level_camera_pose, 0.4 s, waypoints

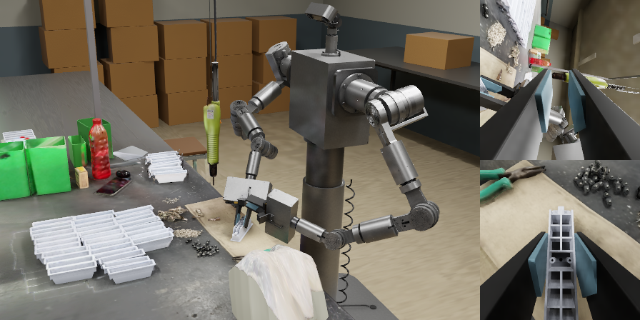R 4 827 1648, -20 79 -57, -94 1 34, 24. L 35 701 1540, -82 -19 54, 2 -95 -31, 16. Camera 871, 0 34 94, 100 0 0
R501707662480579443406501534024 L509675635418481554502405469016

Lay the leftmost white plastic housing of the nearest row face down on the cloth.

R501708662480579443406500534017 L509675635418481554502405469033
